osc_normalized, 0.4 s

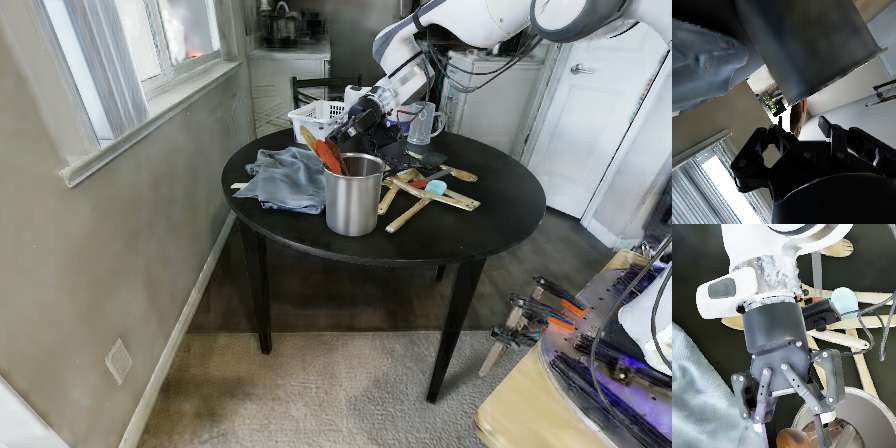R 655 205 192, -28 92 -27, -84 -10 53, 66. Camera 68 655 456, 65 -52 -55, -61 -79 2

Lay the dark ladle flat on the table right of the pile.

[-0.003, 0.000, 0.001, 0.007, 0.002, -0.003, 0.52]
